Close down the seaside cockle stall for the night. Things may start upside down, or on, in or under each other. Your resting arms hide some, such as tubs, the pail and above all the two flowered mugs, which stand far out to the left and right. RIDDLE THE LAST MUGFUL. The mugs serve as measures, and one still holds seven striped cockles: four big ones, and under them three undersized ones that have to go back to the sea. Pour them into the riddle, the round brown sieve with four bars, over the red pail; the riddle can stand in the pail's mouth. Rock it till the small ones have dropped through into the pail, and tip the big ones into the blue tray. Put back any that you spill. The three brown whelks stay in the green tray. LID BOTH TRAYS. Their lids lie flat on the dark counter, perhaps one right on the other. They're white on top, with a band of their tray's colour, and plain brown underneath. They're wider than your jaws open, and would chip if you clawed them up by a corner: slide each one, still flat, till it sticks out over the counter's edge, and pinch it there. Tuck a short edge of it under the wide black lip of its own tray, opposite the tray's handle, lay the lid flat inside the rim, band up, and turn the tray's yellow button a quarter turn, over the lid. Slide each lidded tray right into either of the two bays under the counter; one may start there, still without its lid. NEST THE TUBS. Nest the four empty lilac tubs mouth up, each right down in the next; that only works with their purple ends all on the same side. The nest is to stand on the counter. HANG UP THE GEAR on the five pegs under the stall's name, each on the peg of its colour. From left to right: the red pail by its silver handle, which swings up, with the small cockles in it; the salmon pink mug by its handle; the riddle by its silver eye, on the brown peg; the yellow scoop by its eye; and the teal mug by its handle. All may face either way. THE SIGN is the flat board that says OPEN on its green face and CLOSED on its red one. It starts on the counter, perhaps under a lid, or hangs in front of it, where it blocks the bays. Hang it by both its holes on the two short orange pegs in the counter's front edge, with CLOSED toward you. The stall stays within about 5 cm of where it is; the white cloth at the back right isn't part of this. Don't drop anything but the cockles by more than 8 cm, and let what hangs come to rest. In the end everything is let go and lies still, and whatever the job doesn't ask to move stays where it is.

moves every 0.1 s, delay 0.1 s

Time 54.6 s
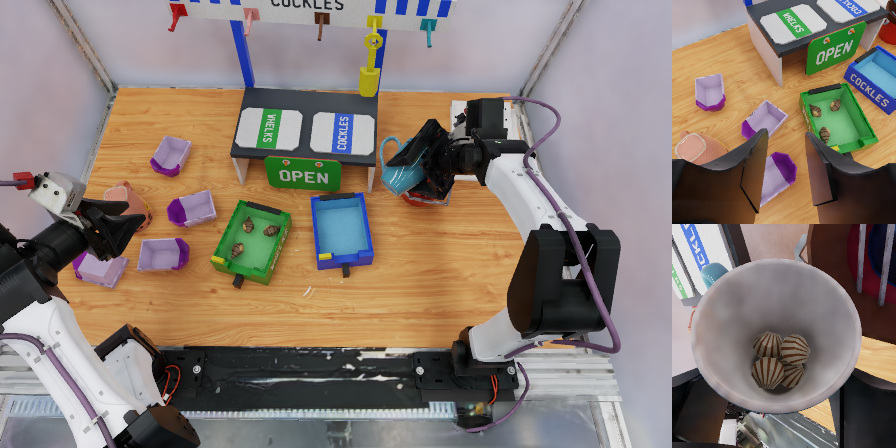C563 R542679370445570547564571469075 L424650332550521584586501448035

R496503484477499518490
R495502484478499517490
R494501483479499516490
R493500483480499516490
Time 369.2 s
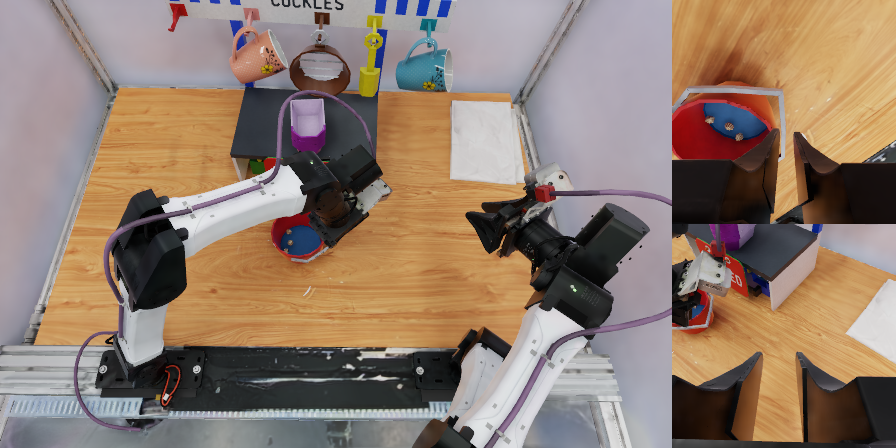C563 R567650334447521582584500554029 L507692337523596517561499421014

L499503500
L499503501
L499502500
hold
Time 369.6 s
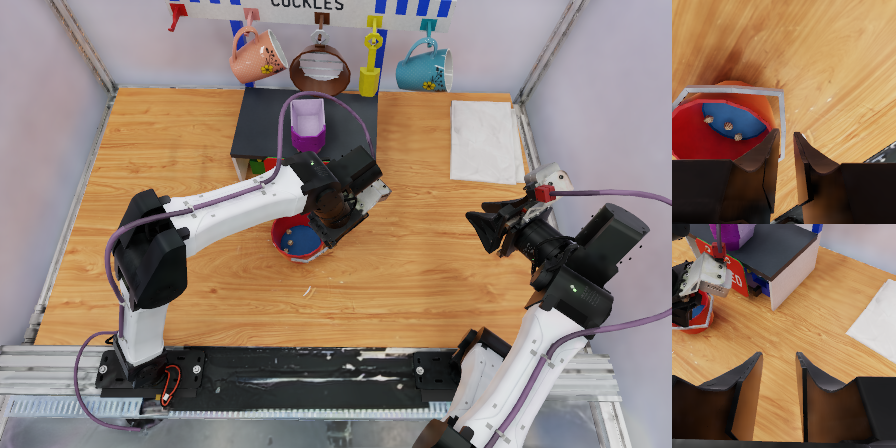C563 R567650334447521582584500554029 L507693337522596516562499421014

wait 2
L501503500
L501506501
L501506501500500501500
L501508502
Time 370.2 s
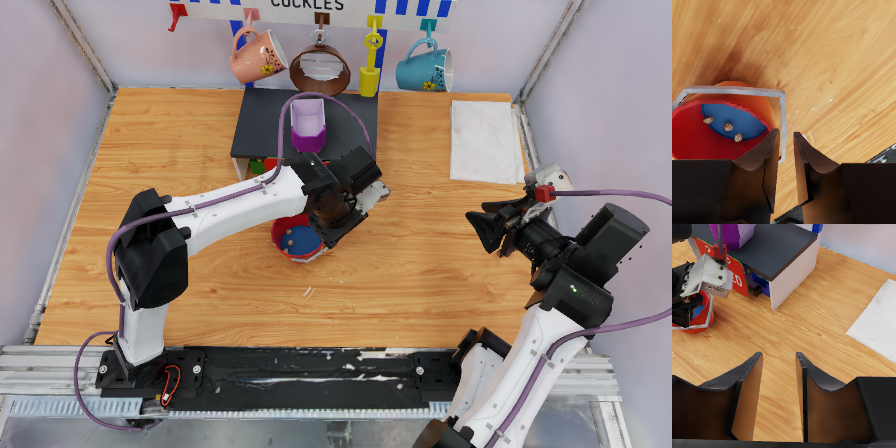C563 R567650334447521582584500554029 L507694337522596516562499421014

L502508502
L502507502500500501500
L501504502
L501502502
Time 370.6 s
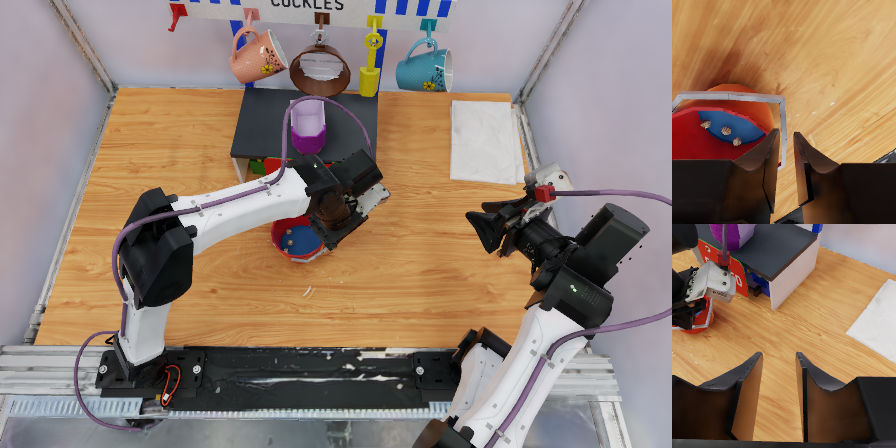C563 R567650334447521582584500554029 L507696338521597515562499421014

L501499502
L501498502
L501498502
L501498502
L501498502
L501498502
L501498502
L501498502
L501498502
L501498501
L501498501
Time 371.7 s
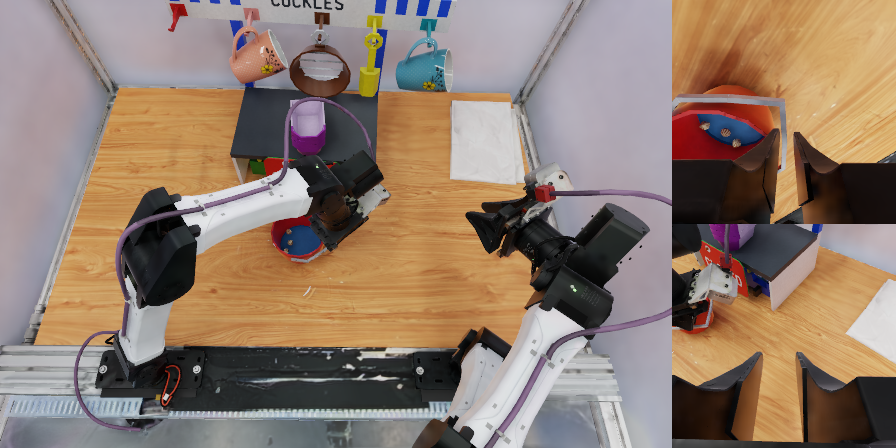C563 R567650334447521582584500554029 L507697338520597515562500422014

hold
hold
hold
hold
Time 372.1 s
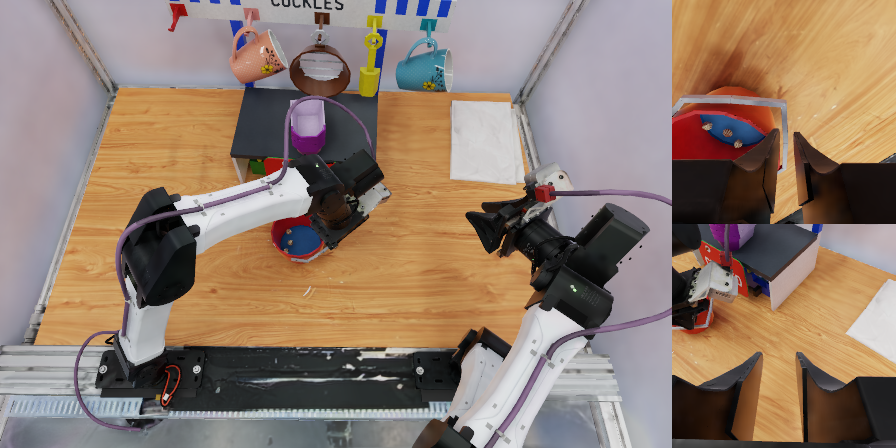C563 R567650334447521582584500554029 L507696338520597516562500422014

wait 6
L501504499
L502507500
L502507500
L503508501
L503509502
L503508502
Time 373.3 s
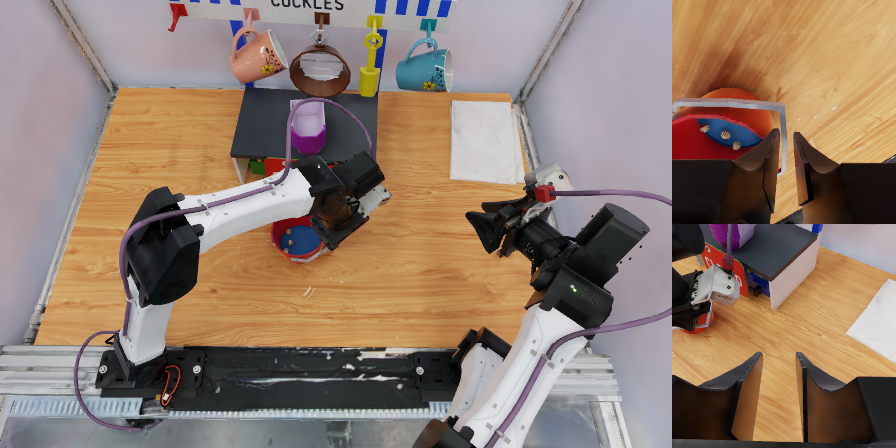C563 R567650334447521582584500554029 L507698338520597515562500422014

L503509502
L502510501
L501510501
L500509500
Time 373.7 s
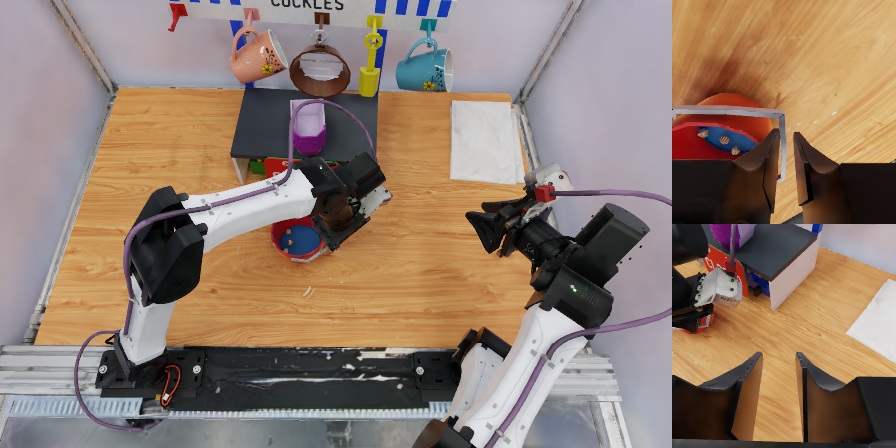C563 R567650334447521582584500554029 L508699339520597516562500422014

L499509499
L499508499
L498508499
L498506499
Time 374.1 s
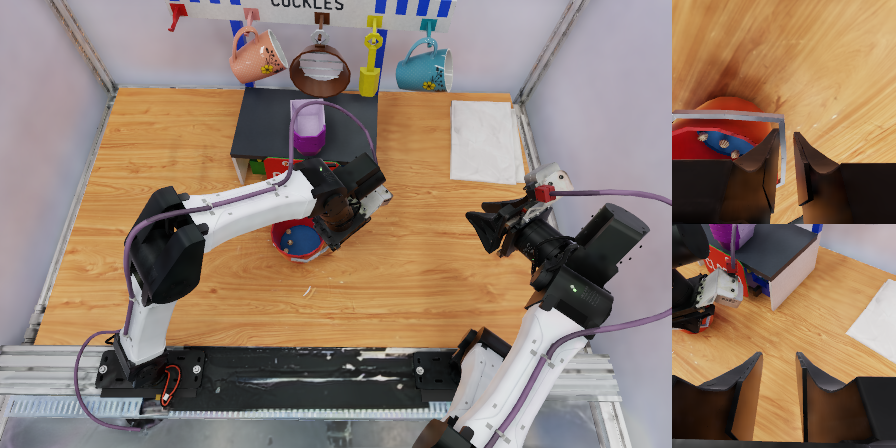C563 R567650334447521582584500554029 L509700339521596516562500422014

L499504499
L499502499
hold
hold
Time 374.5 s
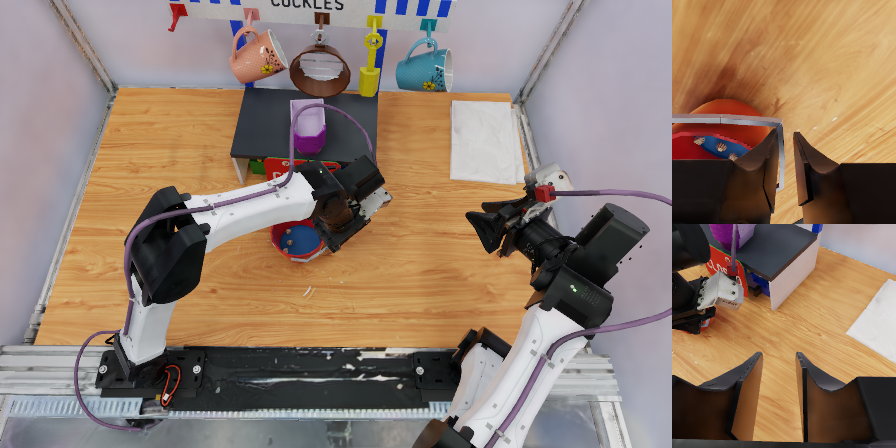C563 R567650334447521582584500554029 L509701339521596516562499422014

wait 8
L499500500500500501486
L498500500500500501486
L499500499500500500492
hold
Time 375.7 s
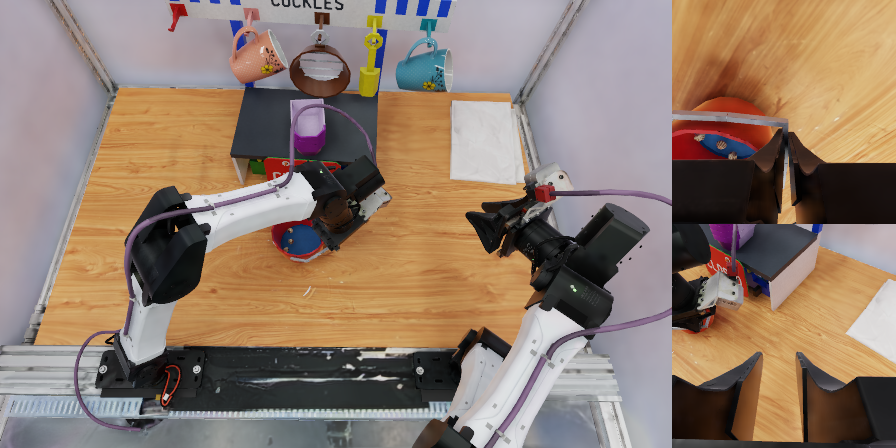C563 R567650334447521582584500554029 L508701339520597516562500422004

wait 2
L500485499499498498496
L500471499498496495496
L498456506498490484496
L498440513499484473496
L493426518502479464496
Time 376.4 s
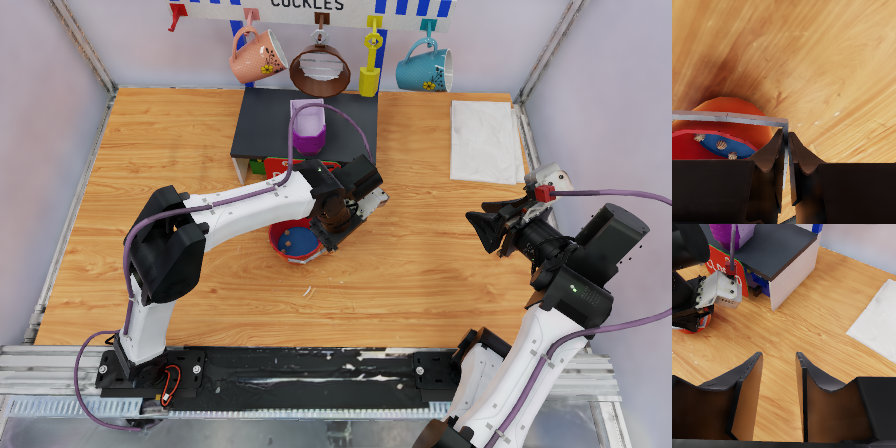C563 R567650334447521582584500554029 L506700338521597514565497424004

L490418521505478460496
L490419519507480460496
L490423517507483461496
L488428516508485462496
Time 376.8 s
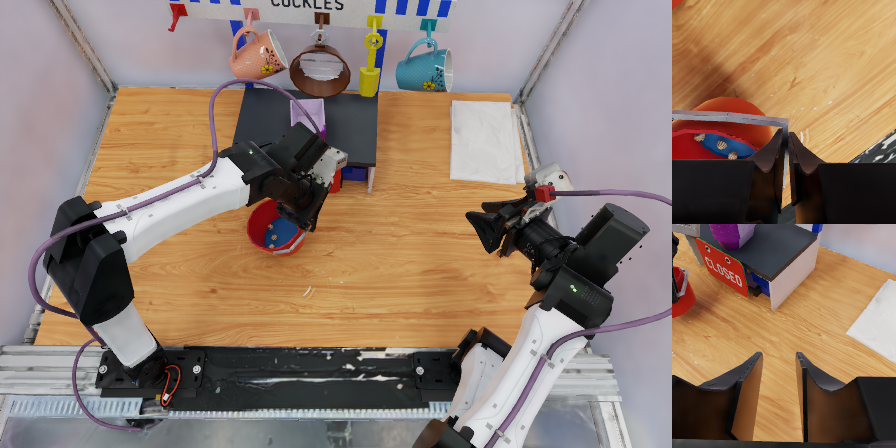C563 R567650334447521582584500554029 L496683343542588524578479442004

L485428516509486463496
L483427516511488464496
L482424516514490464496
L480423516516491465496
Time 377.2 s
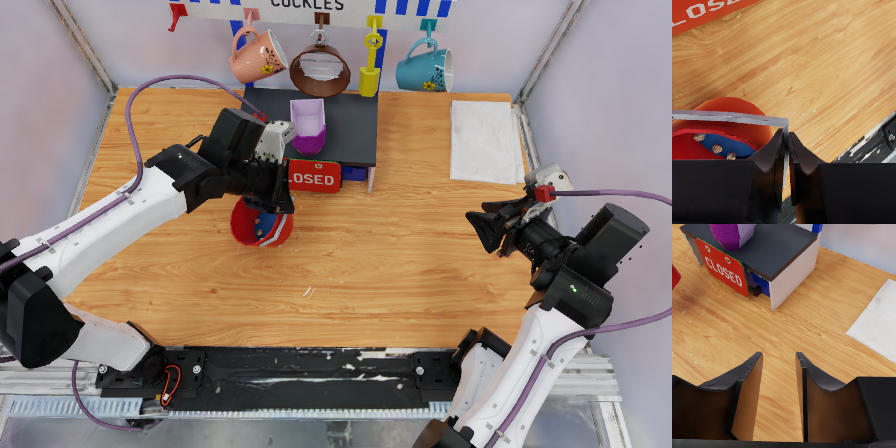C563 R567650334447521582584500554029 L486670347557573538580460455004

L479424515518493467496
L477423516520494468496
L476423516522495469496
L473423516525495471496
